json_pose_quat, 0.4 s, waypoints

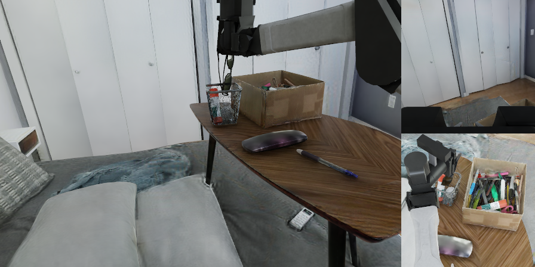R 704 137 215, 91 -41 3, -40 -91 -12, 17. Camera -58 474 304, 88 -26 -39, -31 -95 -6
{"arm": {"position": [0.704, 0.137, 0.215], "rotation": [0.106, 0.670, -0.186, 0.711], "gripper": 0.017}}

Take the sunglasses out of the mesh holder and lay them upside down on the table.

{"arm": {"position": [0.697, 0.138, 0.248], "rotation": [0.099, 0.649, -0.194, 0.729], "gripper": 0.002}}
